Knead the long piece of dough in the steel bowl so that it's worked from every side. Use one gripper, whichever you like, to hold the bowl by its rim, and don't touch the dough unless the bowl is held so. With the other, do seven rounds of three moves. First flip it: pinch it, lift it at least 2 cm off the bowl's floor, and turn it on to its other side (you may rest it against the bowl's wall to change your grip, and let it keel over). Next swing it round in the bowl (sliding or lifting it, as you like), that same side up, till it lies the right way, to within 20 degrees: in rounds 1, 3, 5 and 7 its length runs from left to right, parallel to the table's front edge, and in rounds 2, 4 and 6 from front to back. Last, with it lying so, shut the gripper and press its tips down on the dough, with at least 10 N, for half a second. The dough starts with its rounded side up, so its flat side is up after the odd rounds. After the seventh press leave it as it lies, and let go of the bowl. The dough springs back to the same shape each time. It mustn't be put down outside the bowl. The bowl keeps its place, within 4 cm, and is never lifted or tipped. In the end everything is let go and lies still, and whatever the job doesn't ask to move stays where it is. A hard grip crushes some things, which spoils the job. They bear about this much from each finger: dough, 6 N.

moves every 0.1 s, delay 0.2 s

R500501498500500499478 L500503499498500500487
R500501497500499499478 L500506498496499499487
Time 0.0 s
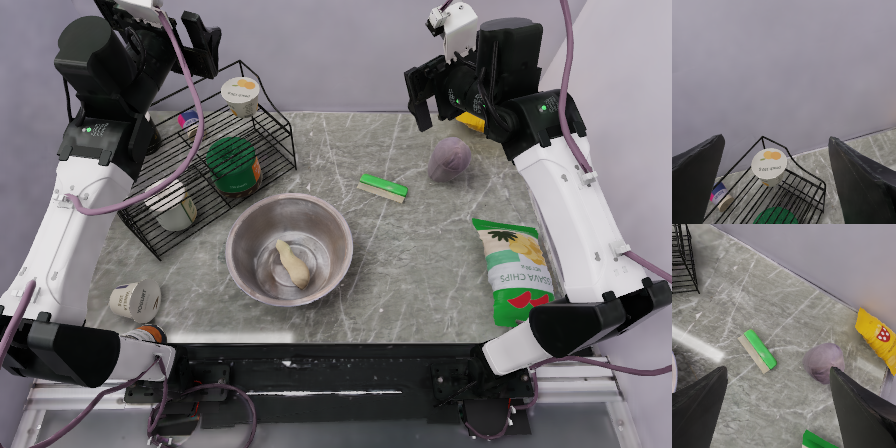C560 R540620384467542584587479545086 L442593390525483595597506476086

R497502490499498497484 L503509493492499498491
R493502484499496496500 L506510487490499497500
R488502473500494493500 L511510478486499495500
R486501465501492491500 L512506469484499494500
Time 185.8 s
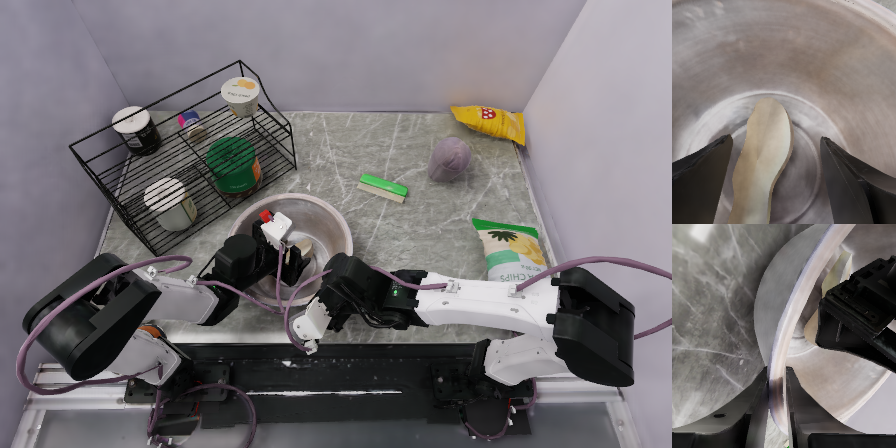C560 R494697322440576524447440560015 L478703348560539570578490438073

L487512488477502525500
L485511486476502526500
L486509486477502525500
L487508486478502524500
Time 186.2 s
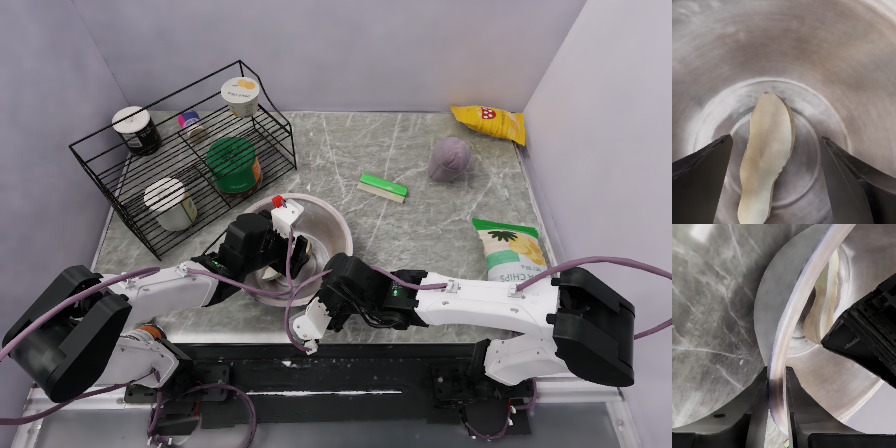C560 R494697322440576524447440560015 L478701350553558562579493439073

L488512487480502522500
L488513487482502521500
L490511488486501516500
L493506491490501512500
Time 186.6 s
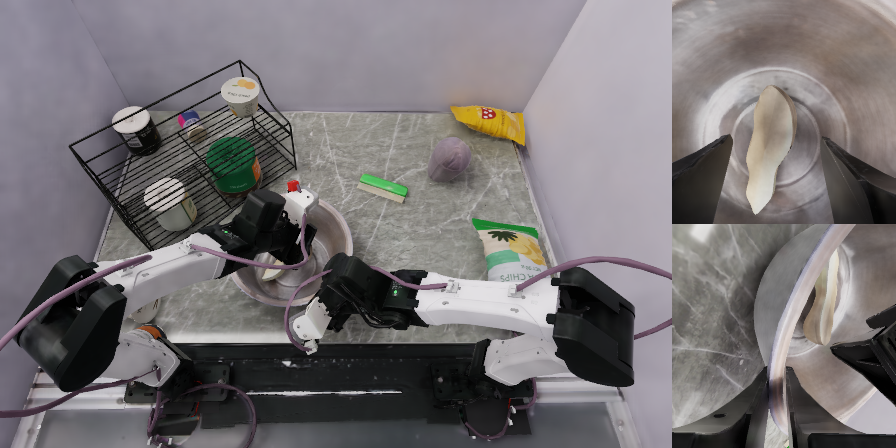C560 R494697322440576524447440560015 L478699350544573552579496439073

L493506492493501509500
L493505493495501507500
L493505494496501506500
L494505494496501506500
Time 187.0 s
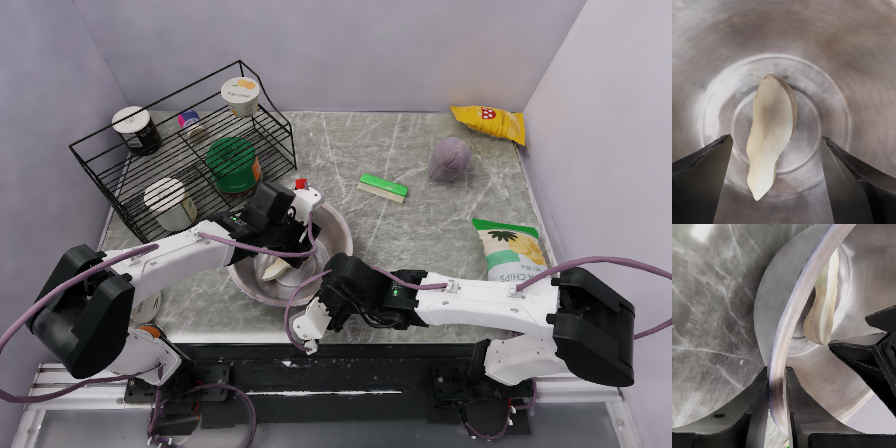C560 R494697322440576524447440560015 L478699350540579547579497439073

L495504495497501505500
L495503496497501505500
L496503496498501504500
L497502497498501503500
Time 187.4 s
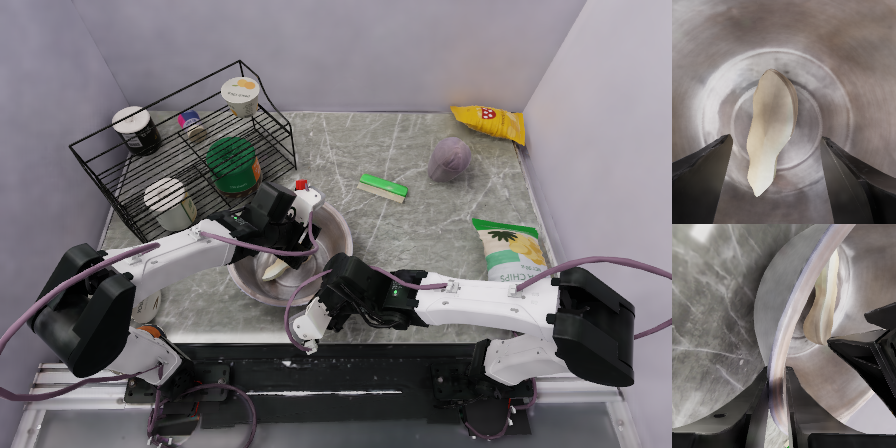C560 R494697322440576524447440560015 L477700349538580546579498438073

L498502498
hold
hold
hold
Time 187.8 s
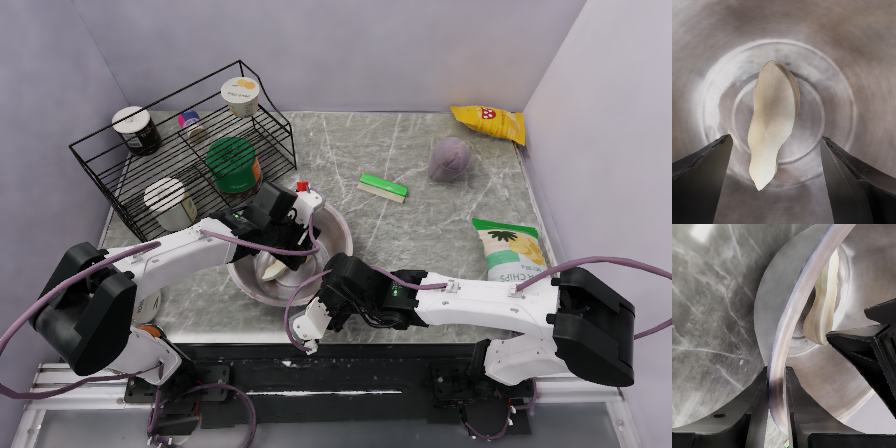C560 R494697322440576524447440560015 L476700348536582544578499438073

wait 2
L501500500500501500500
L501500500500503500500
L501503500499505501500
L502505501498508502500
L502508501497509503500
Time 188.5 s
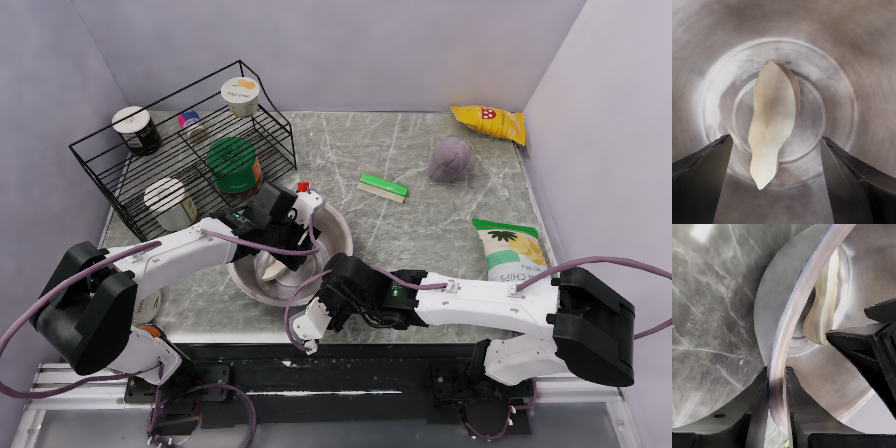C560 R494697322440576524447440560015 L476700348536582544577500436073

L503511501496511503500
L502515501496511502500
L501518502496511502500
L500520502496509501500
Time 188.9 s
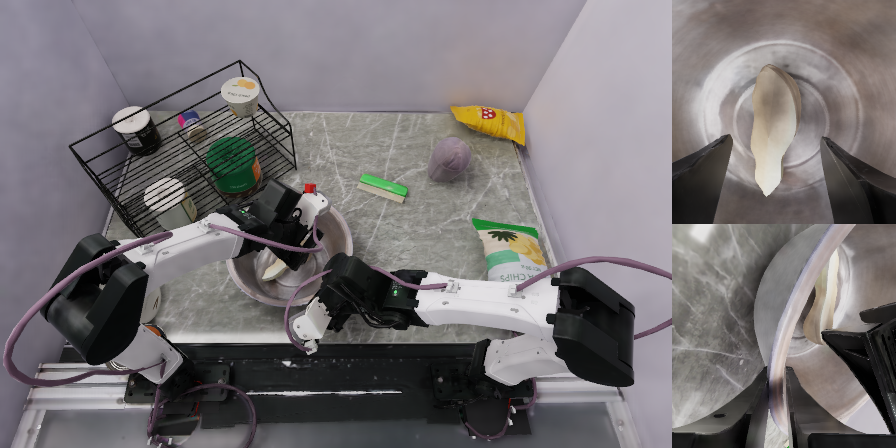C560 R494697322440576524447440560015 L478703349536585539571502430073

L501520504497507500500
L503518505499505498495
L503516506500503497495
L502514504500501497495
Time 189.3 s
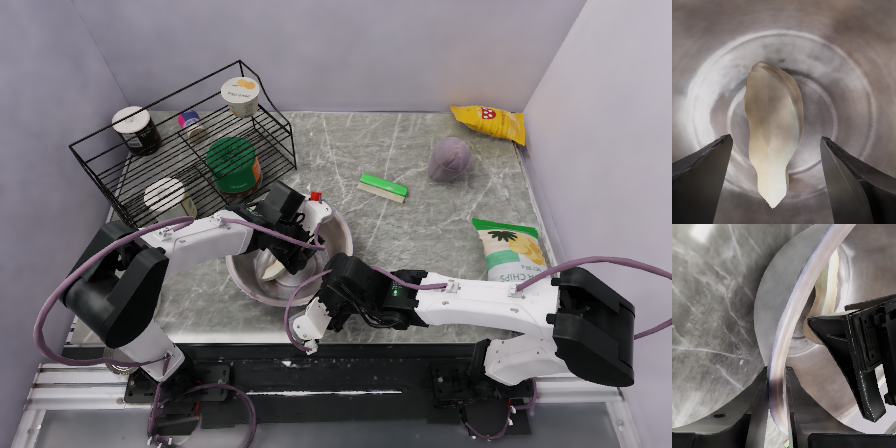C560 R494697322440576524447440560015 L477710349535588532566501425073

L500515501499500497495
L498515497498500498495
L496515495498500499495
L496512494498500499495
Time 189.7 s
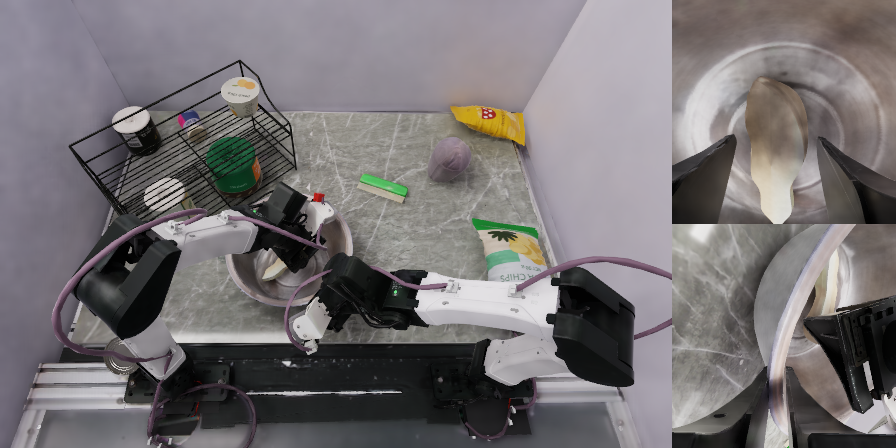C560 R494697322440576524447440560015 L478713351536587533565501424065

L496509495498500499495
L497508496498500498495
L497508496498500499495
L497508495498500499495
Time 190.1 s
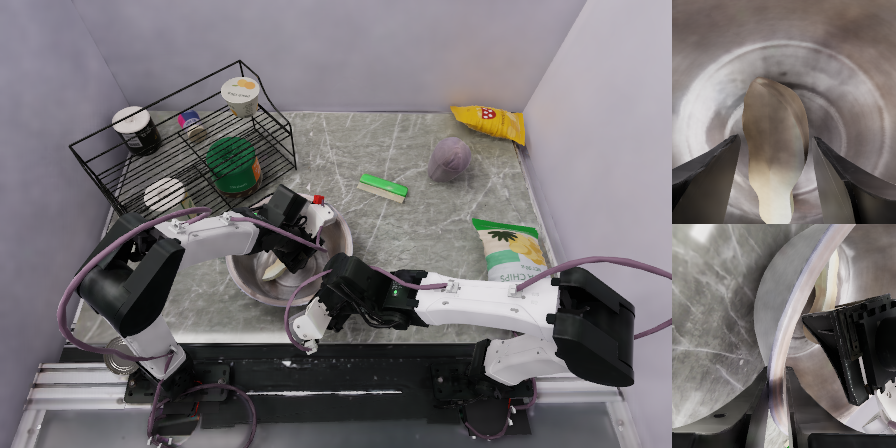C560 R494697322440576524447440560015 L478714351536587533565501424059

L496508495498500499495
L496506495498500499495
L498503498498500499495
L500501500499500499495
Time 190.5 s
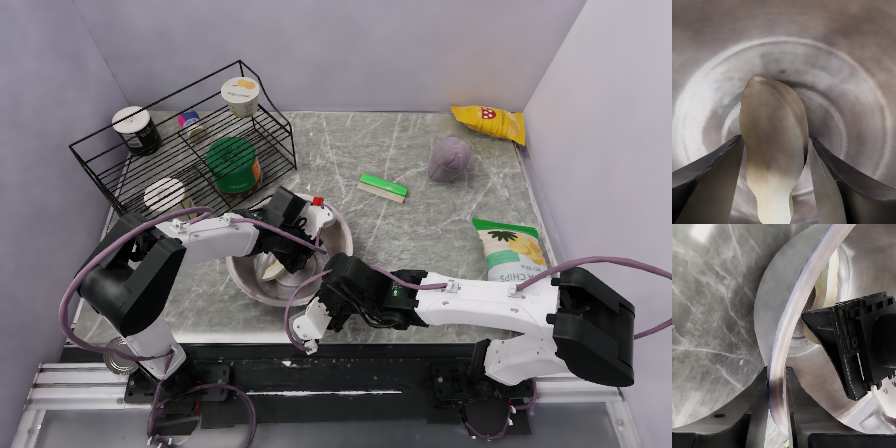C560 R494697322440576524447440560015 L477716350536588531565500424052

L501500500500500499495
L501499500500500499495
L500499501501500500495
L500499501501500500495
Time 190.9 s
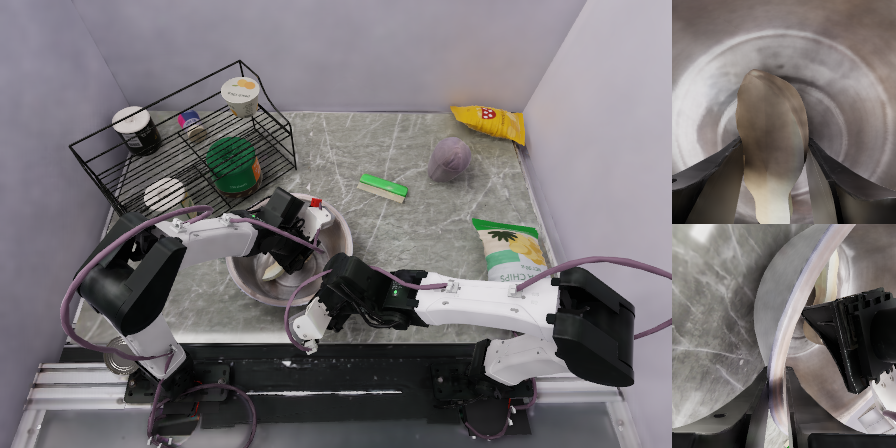C560 R494697322440576524447440560015 L477716349537588530565499424046

L500499501501500500495
L500499501501500500495
L500498500500500500508
L500498499
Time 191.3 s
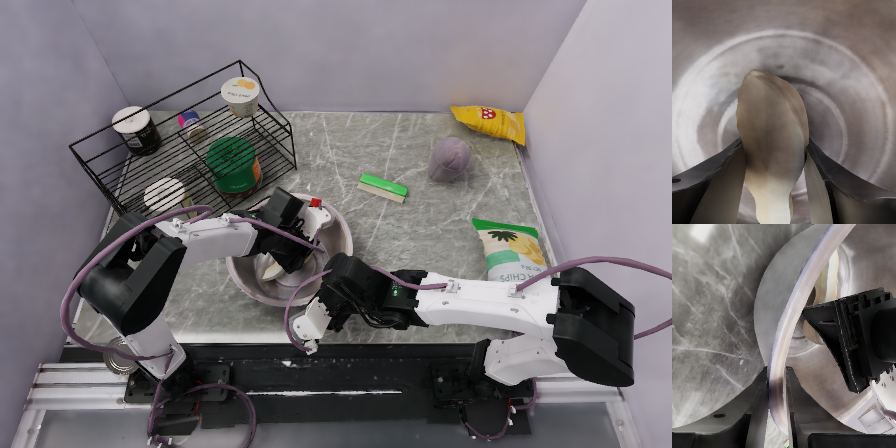C560 R494697322440576524447440560015 L477716349537588530565499424044

L500495498500503501500
L500493497500505501500
L501491496500510500500
L502488494499514500500
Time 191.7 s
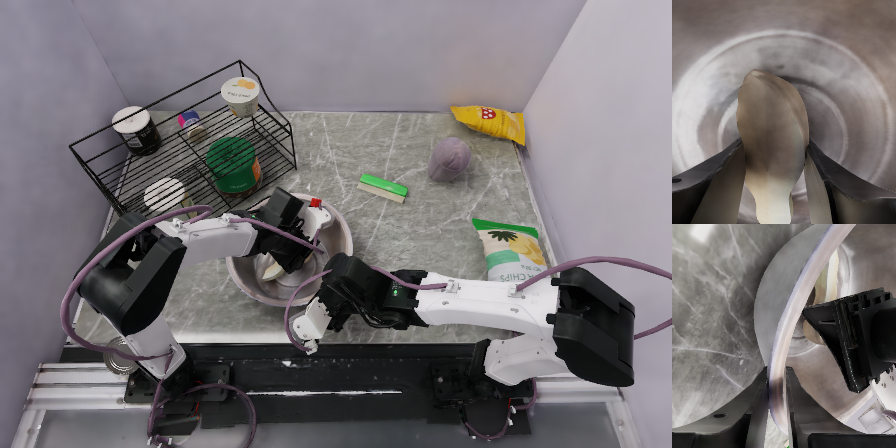C560 R494697322440576524447440560015 L477716349537588530564499423044

L503486493499520500500
L503484492499524499500
L504485491499528499500
L505485491499530498500
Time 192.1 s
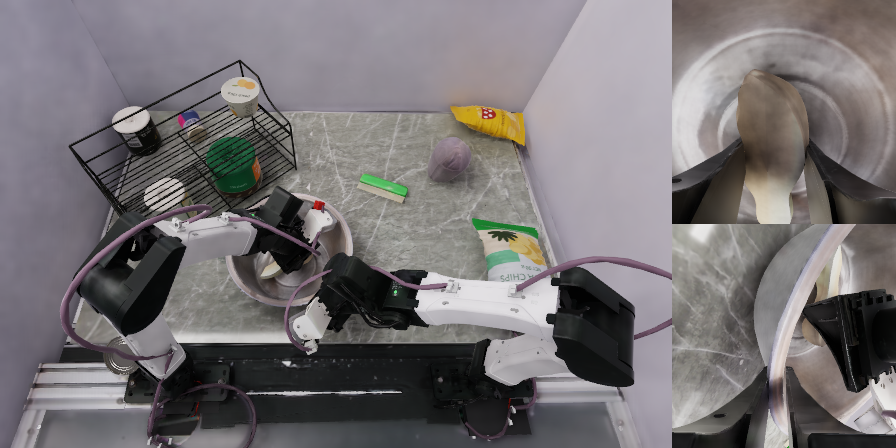C560 R494697322440576524447440560015 L477716348541588525553500415044

L506485493500531497500
L507486494500531497500
L506489494499529498500
L506491494499527498500
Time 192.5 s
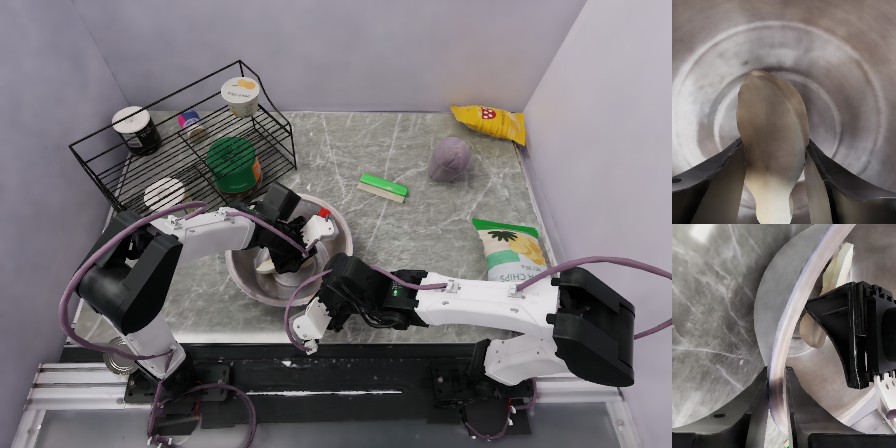C560 R494697322440576524447440560015 L477714347546588514529500404044

L505493494498523498500
L504494494497519498500
L504493496497514498500
L504493497497509498500
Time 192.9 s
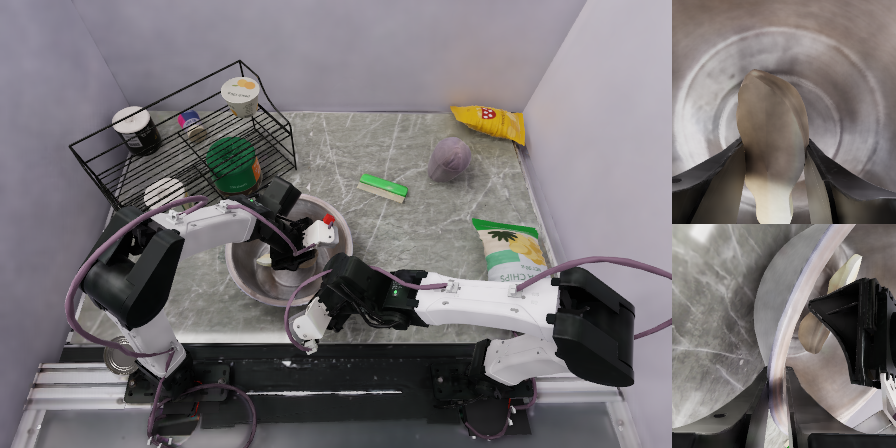C560 R494697322440576524447440560015 L478713347549587504507501400044

L504493497497506498500
L503493497497504499500
L503493497497502499500
L503493497497502498500
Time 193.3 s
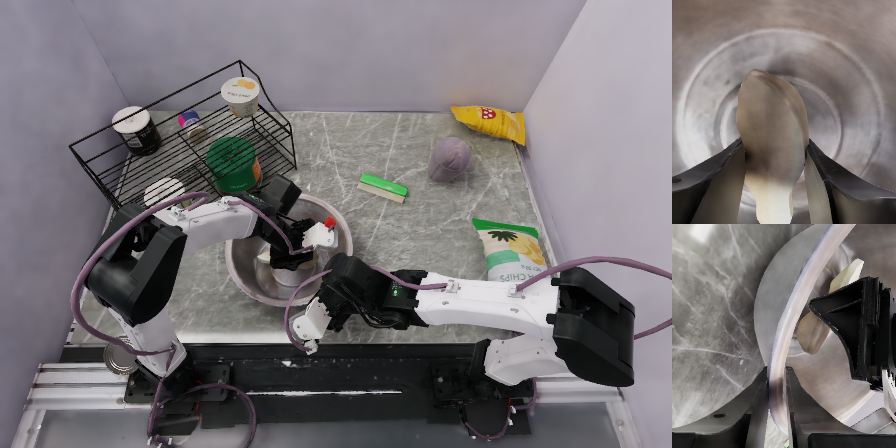C560 R494697322440576524447440560015 L478713347549587501500501400044

L504494498497501498500
L504496500498501498500
L503502500
L501508499
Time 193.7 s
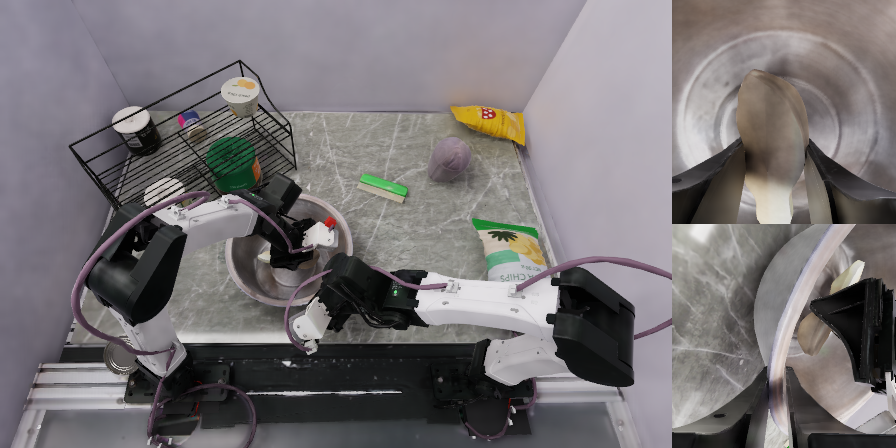C560 R494697322440576524447440560015 L479712347550587500499500400044

L500510498
L500511497
L500509497499500499515
L500507497499500499515
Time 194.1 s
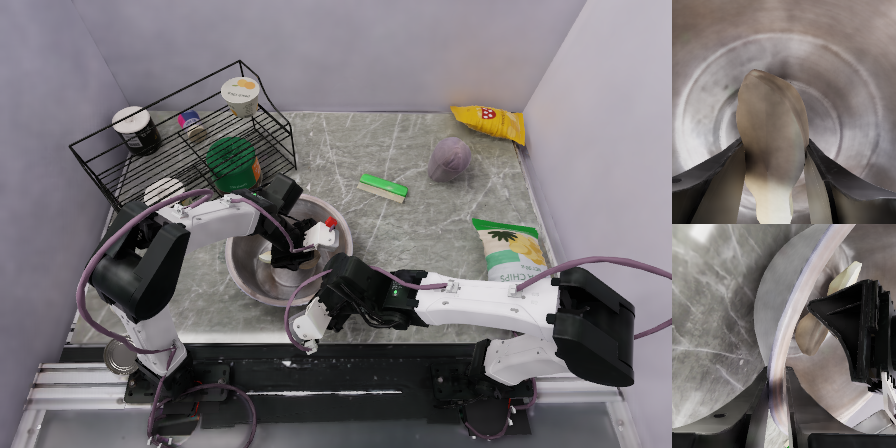C560 R494697322440576524447440560015 L479713347550587499499499400044

L500506497499500500512
L499506497
L498506496
L498506496
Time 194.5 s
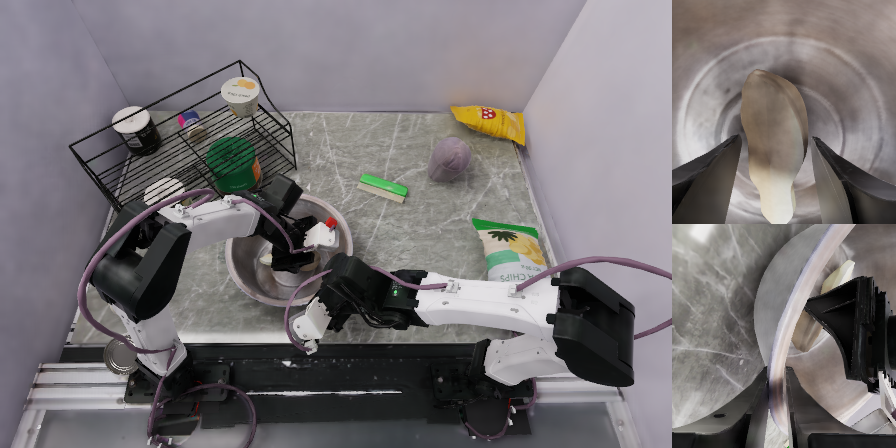C560 R494697322440576524447440560015 L480714347550586499499500400059

L496505494497499502500
L495503493497499503500
L494496493497498504500
L493489492496497505500
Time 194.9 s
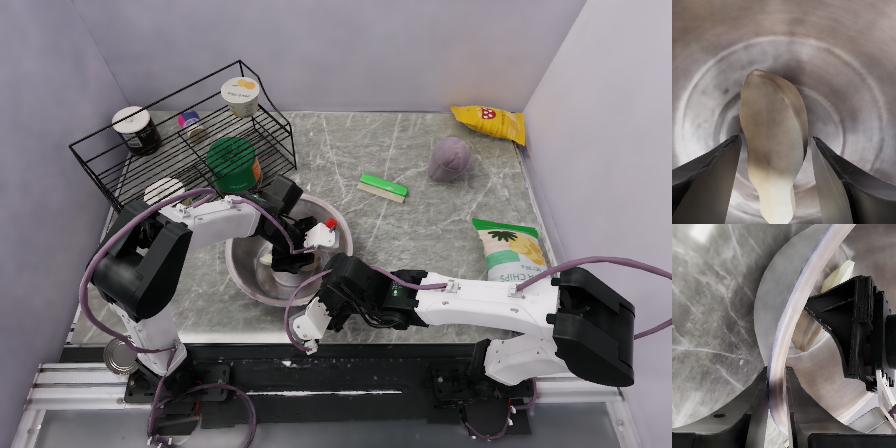C560 R494697322440576524447440560015 L480714347550587499499499400059

L493480493497496507500
L495471496498496507500
L498464501501496507500
L499462501502496506500
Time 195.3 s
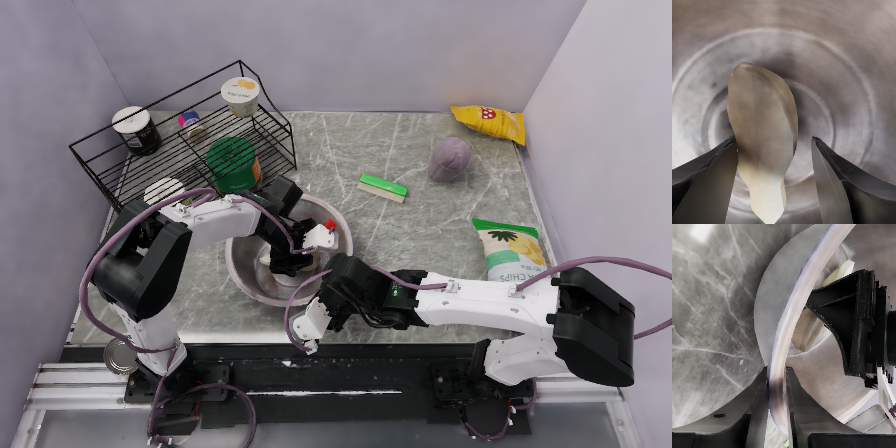C560 R494697322440576524447440560015 L478713345547588496500495400059

L500465500503496505500
L500469499503497504500
L499477499503497503500
L498481499503498503500
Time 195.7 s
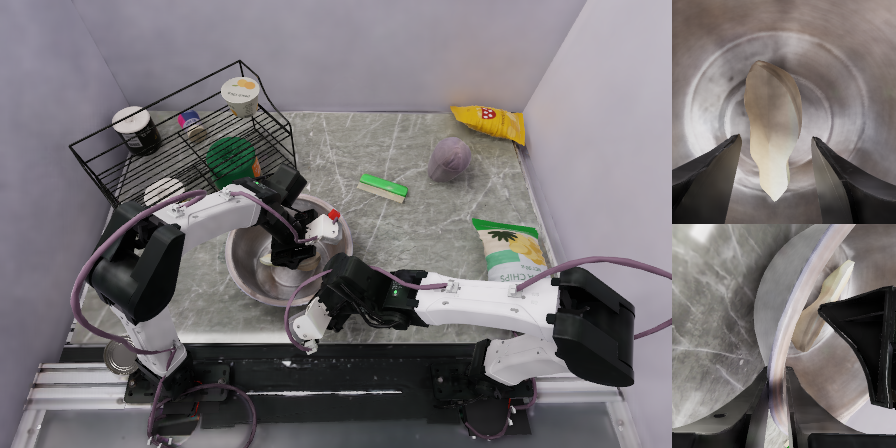C560 R494697322440576524447440560015 L479706347545589497502496400059

L498484499503498502500
L499484499503498502500
L500484500503498501500
L500484500503498501500
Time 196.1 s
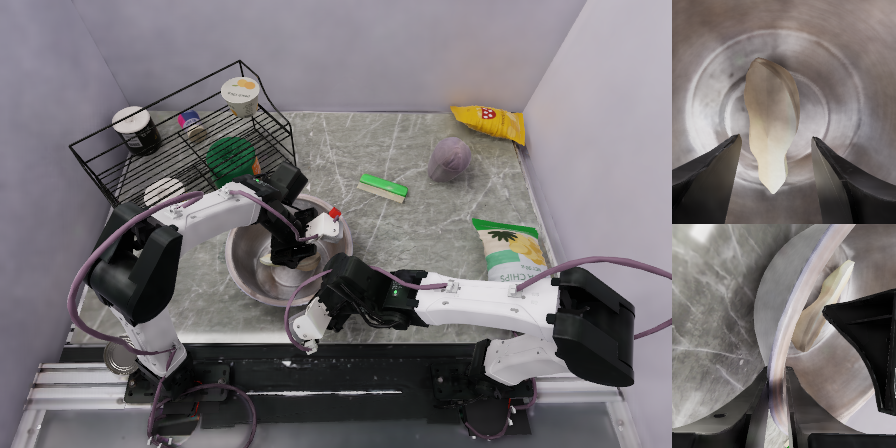C560 R494697322440576524447440560015 L479706346544590497503495400059

L500485501503499501500
L500490501
L499497500
L499502499
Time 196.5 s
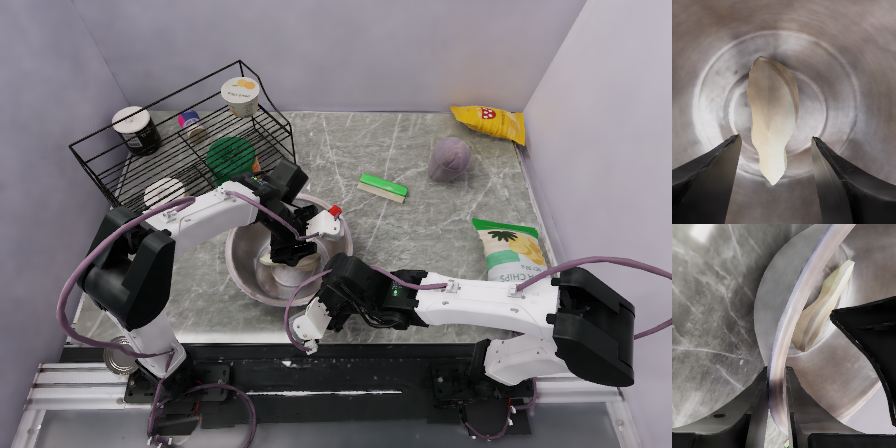C560 R494697322440576524447440560015 L479701347544590500504499400059

L499503499
L500502500
L501502500
L501502500
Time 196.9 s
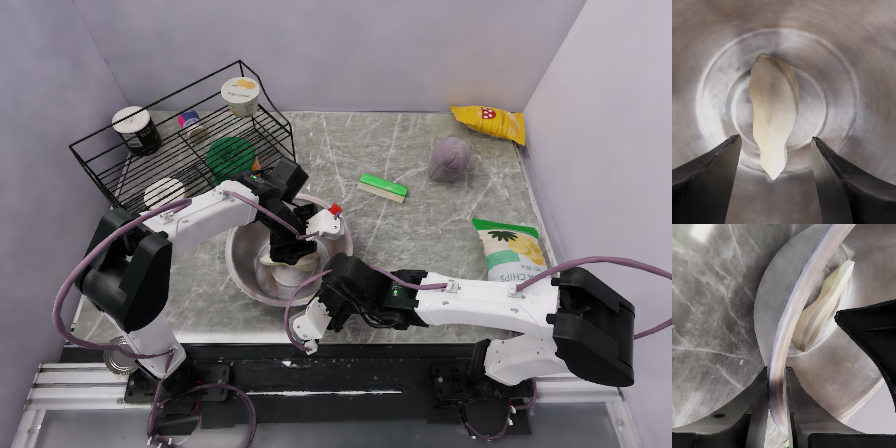C560 R494697322440576524447440560015 L479701346543590500504498400059

L501502500
L501502500
L501502500
L501502500
L500502500
L500503501500500501460
L500504501500500502460
L500506501500500503460
L501508502500500505480
L501509502500500506485
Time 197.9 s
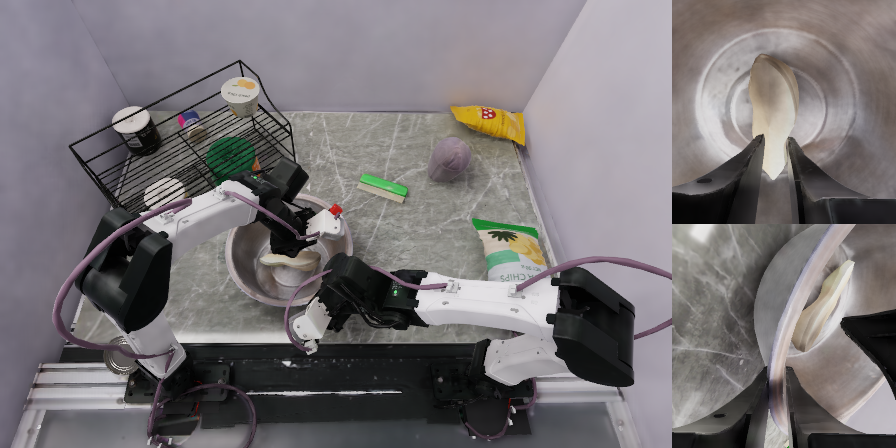C560 R494697322440576524447440560015 L479701346542591500504498400016

L501509503500500506500
L500508502500500506500
L500508501500500506500
L500507501499500506500
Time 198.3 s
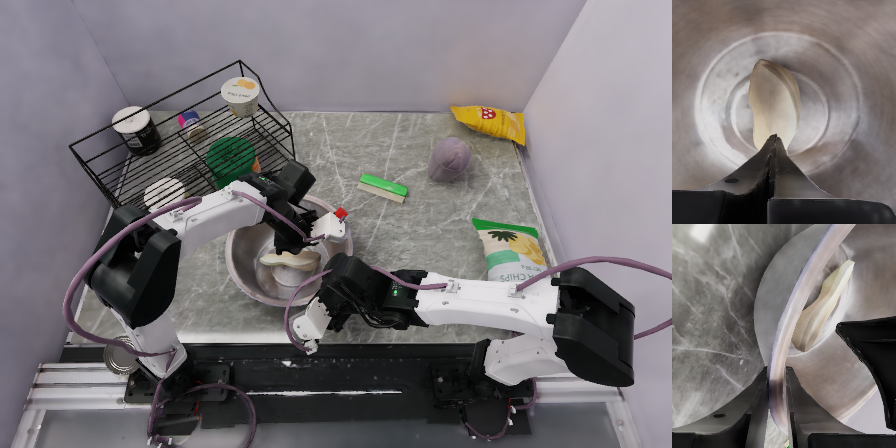C560 R494697322440576524447440560015 L480703347538592500502499400000

L500507501499500505500
L500507502499500504500
L499508502500499502500
L500512502
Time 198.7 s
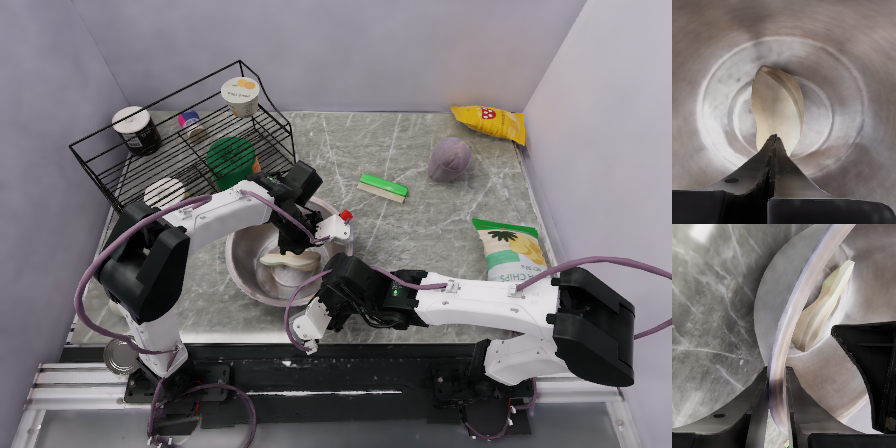C560 R494697322440576524447440560015 L481705347535594500501500400000

L500515503501499501500
L497524500502500500500
L492532497
L484539490
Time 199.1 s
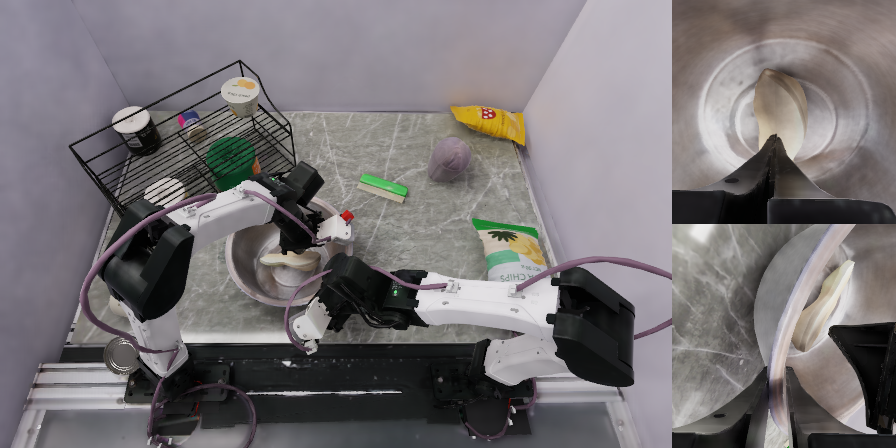C560 R494697322440576524447440560015 L482706348536593501501501400000

L481540489501499501500
L478542485498499502500
L474548480494499505500
L474547480492499508500
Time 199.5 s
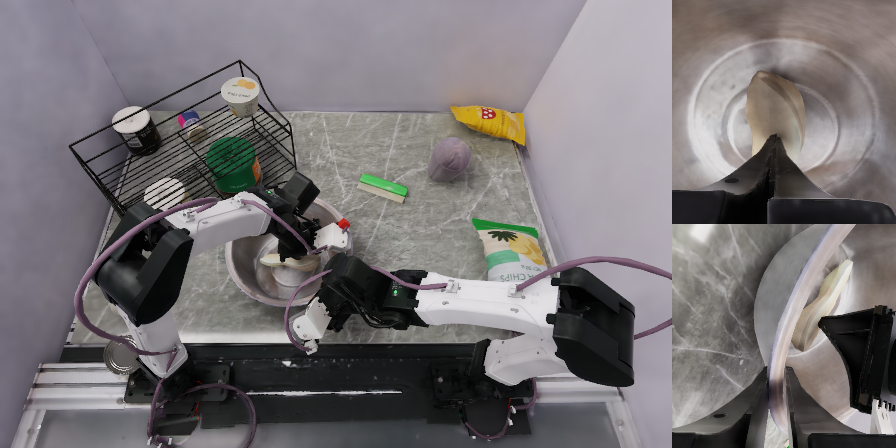C560 R494697322440576524447440560015 L481710347540592506501506400000

L474546480491500509500
L475545482491500509500
L476545482490500510500
L476545482490500510500
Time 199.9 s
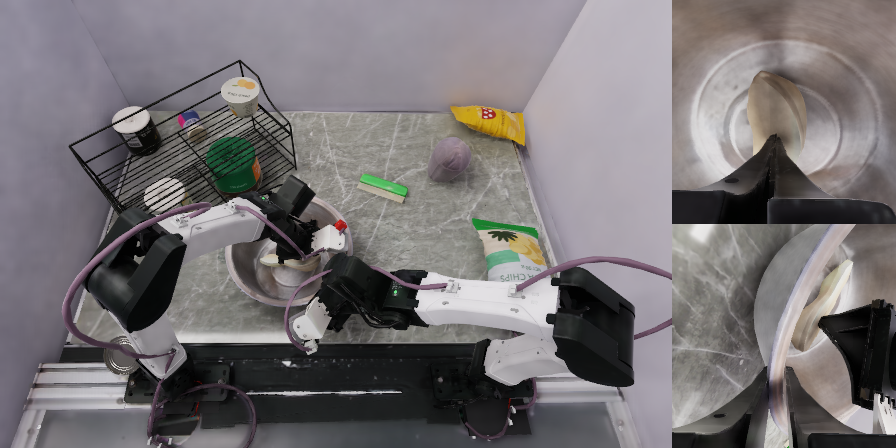C560 R494697322440576524447440560015 L481710347542591508502508400000

L475545482490500510500
L475546481490500510500
L475546481490500510500
L474543479489499511500
L474540477487499512500
L479529480486499512500
L483519481485500513500
L489506486486500511500
L495493490488501508500
L496483493492500502540
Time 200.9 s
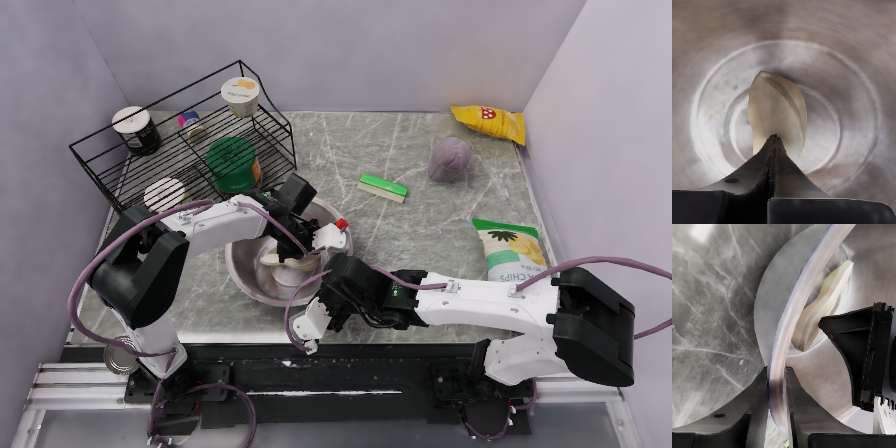C560 R494697322440576524447440560015 L481710347539592504501503400000

L498475497496501496540
L497477498498500493540
L495478498499500492536
L495480501501500493532
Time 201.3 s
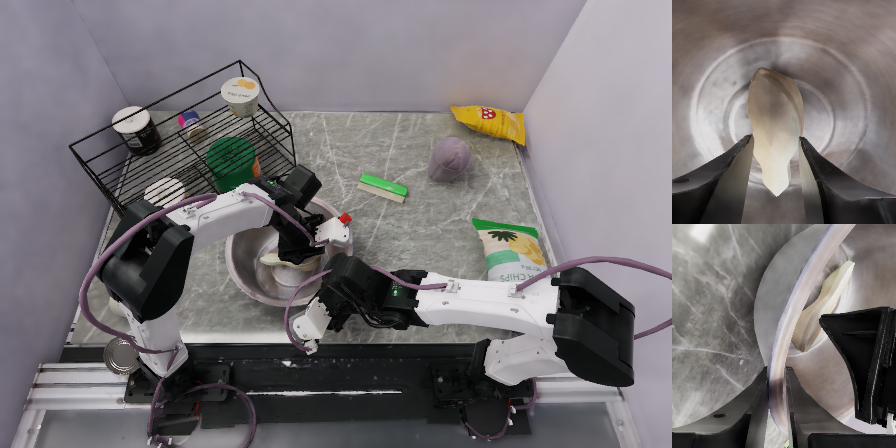C560 R494697322440576524447440560015 L481707346537593498501498400042

L496484501501500494519
L498490499500501496500
L498492498500501497500
L497493499
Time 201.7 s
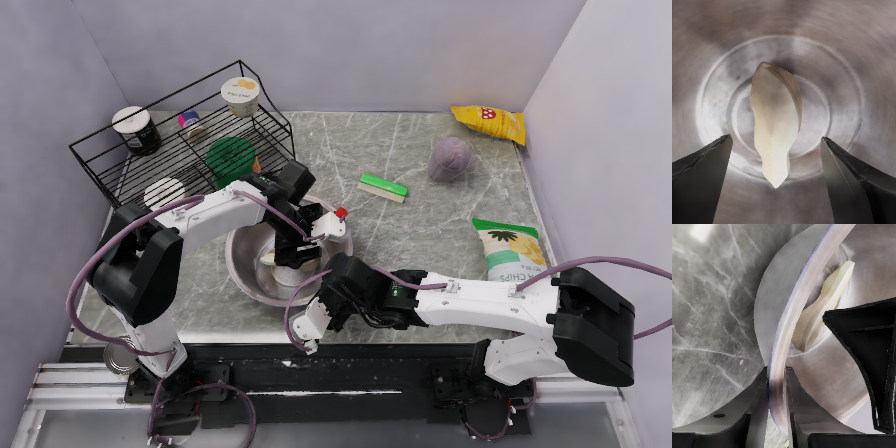C560 R494697322440576524447440560015 L481703347540591499502498400073

L497493499
L498493499
L498495499
L499499498
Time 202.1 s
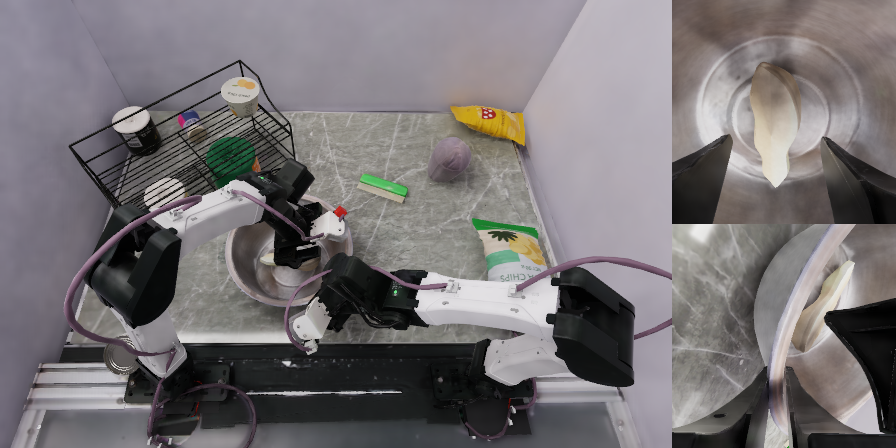C560 R494697322440576524447440560015 L480702347542591500502499400073

L499502498
L499503498
L499503499
L498503499
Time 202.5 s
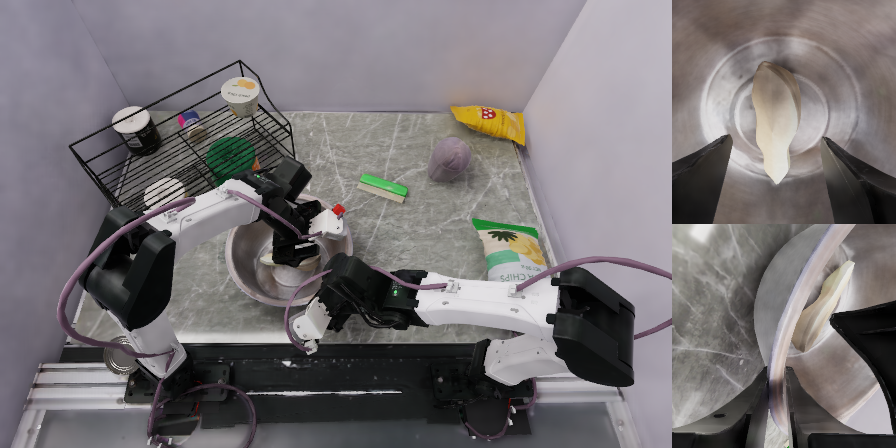C560 R494697322440576524447440560015 L480701347543590500501499400073

L498503499
L499502499
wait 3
L501501501
L501502502
L501506503501500499500
L502509504
L502514505
L503516507
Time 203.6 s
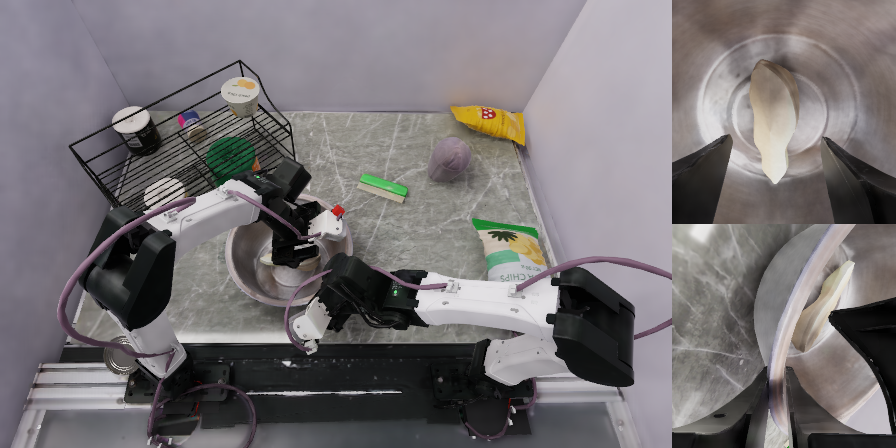C560 R494697322440576524447440560015 L480702346543590499501498400073

L503522508
L503527507
L503530506501501499495
L503529505501501499495
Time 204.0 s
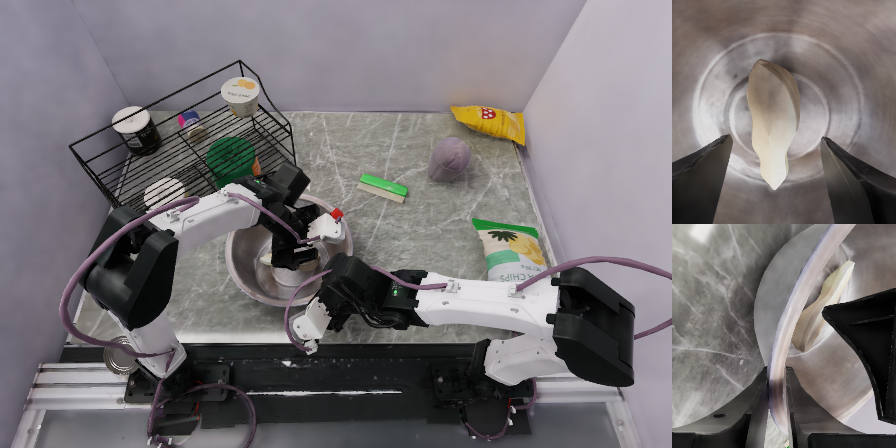C560 R494697322440576524447440560015 L479706346543590500502499400073

L503524505501501499495
L503521506501500499495
L503517505501500499495
L502515504500500500495
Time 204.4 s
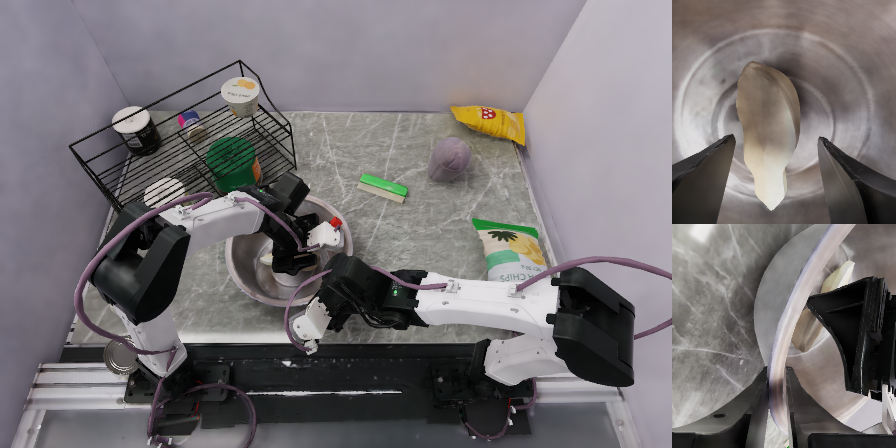C560 R494697322440576524447440560015 L479712346543590499501498400067

L502512503500500500495
L502510504500500500495
L502509504500500500495
L502509503500500500495
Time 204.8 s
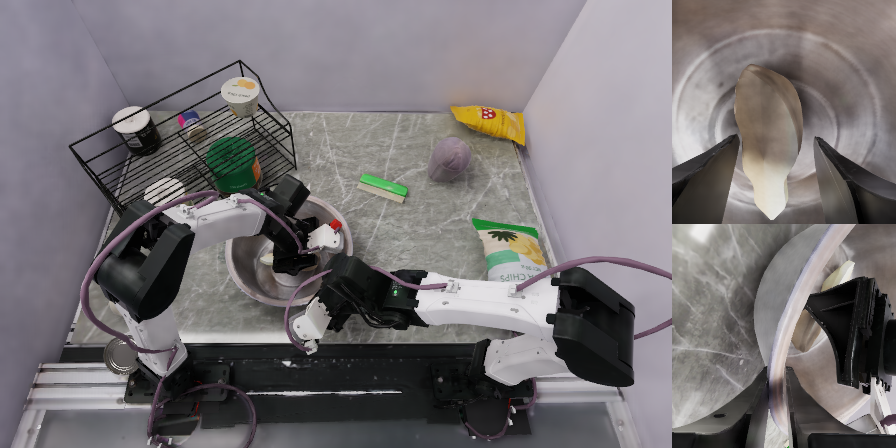C560 R494697322440576524447440560015 L479714346543590499501499400060

L502509503500500500495
L502509503500500500495
L501508502499500500495
L501505501500500500495
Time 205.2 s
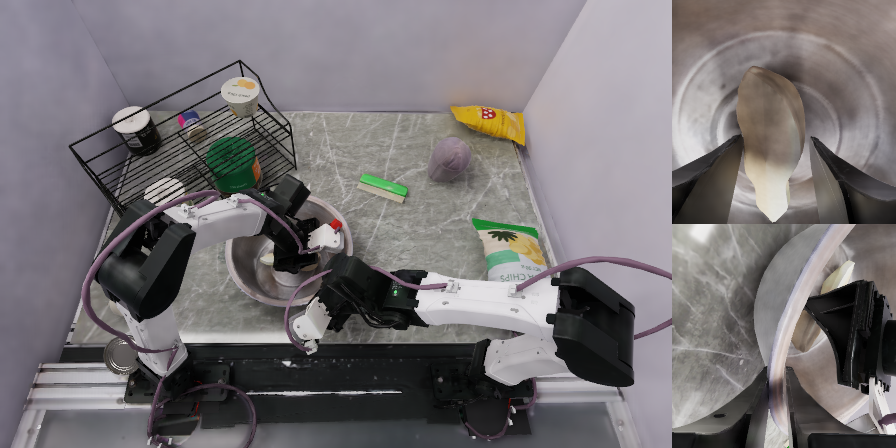C560 R494697322440576524447440560015 L479715347543590499501499400054

L501501501500500500495
L501499501500500500495
L500498501500500500495
L500499500500500500495
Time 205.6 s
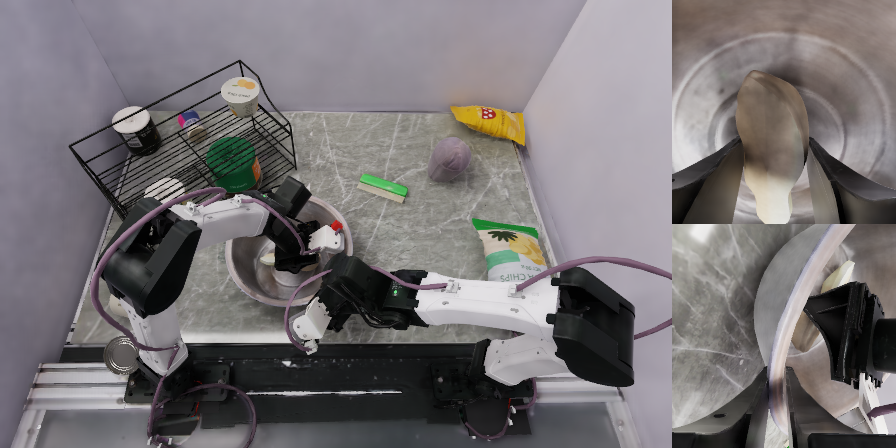C560 R494697322440576524447440560015 L479716347543590499501498400048

L500499501500500500495
L500499501500500500495
L500499500500500500495
L500498499500500500508
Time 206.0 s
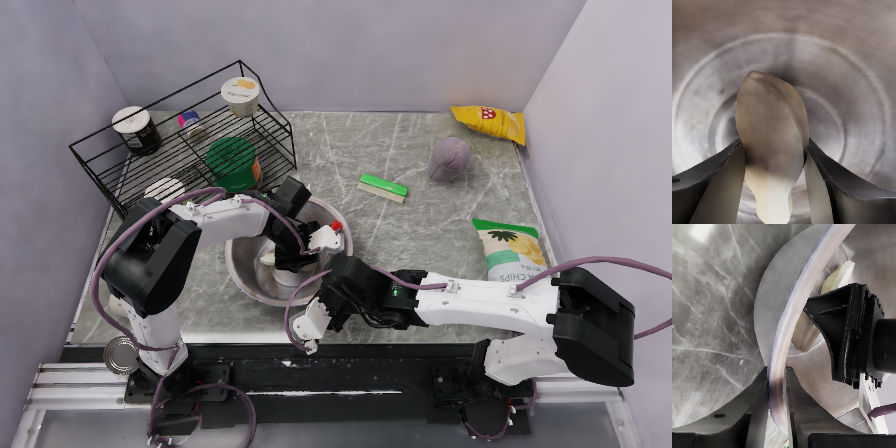C560 R494697322440576524447440560015 L479716347543590499501498400044

L500497499499500499500
L501493498499499498500
L501489498499498497500
L502482499499496495500
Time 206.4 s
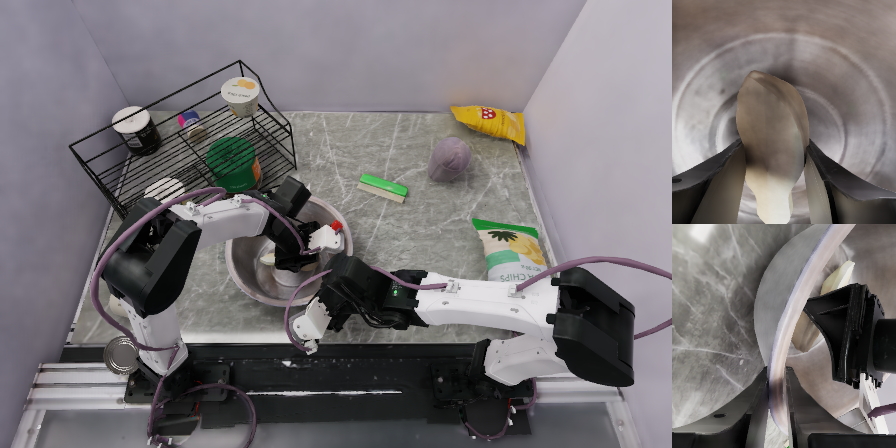C560 R494697322440576524447440560015 L479716347543590499501498400044

L504475500500495492500
L506467503501492489500
L508460505502490486500
L511454508504487482500
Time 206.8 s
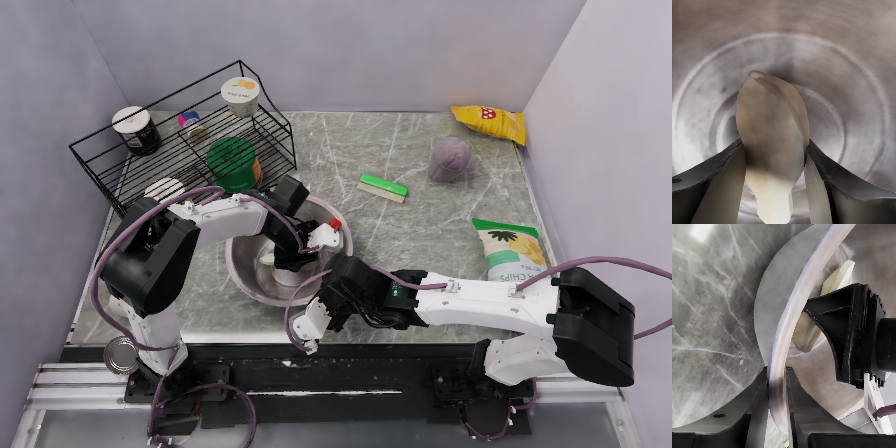C560 R494697322440576524447440560015 L479715347546589499504497400044

L512453510506486479500
L514452515508484476500
L517451519510483474500
L519450524512482473500
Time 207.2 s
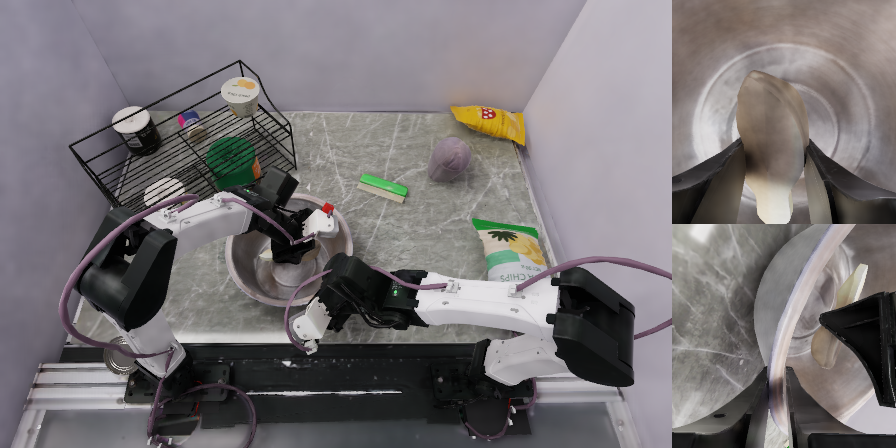C560 R494697322440576524447440560015 L480705349557582508516498401044

L519449527514482472500
L518449527515482472500
L517448527517482471500
L515448525518481471500
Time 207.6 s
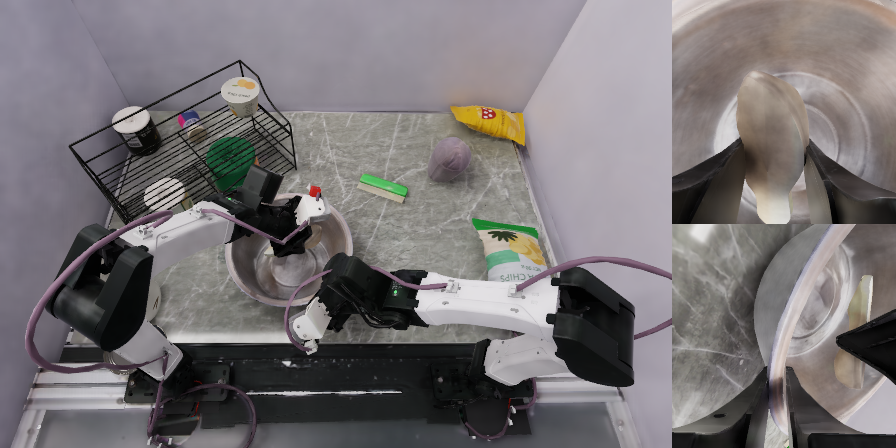C560 R494697322440576524447440560015 L482698353568569524533501405044

L513447525519481471500
L511446525520479471500
L509445526522478472500
L507447524523477472500
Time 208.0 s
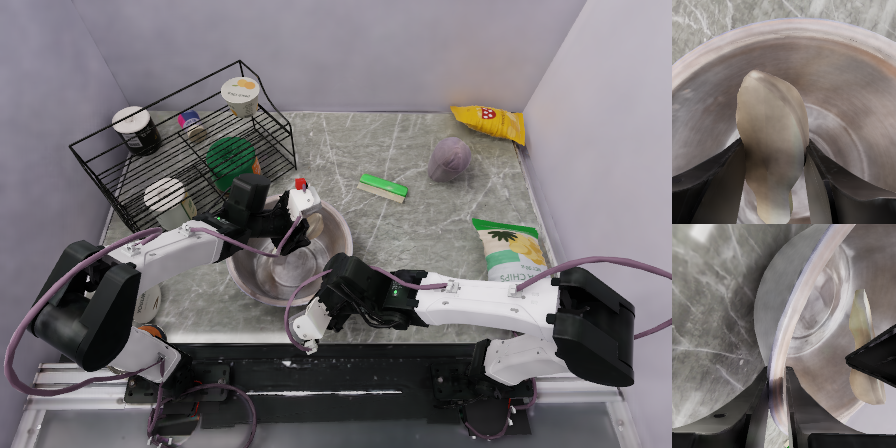C560 R494697322440576524447440560015 L484693356575552541547500412044

L507448522524477472500
L508451518523478473500
L507452516522479475500
L506457516520482478500
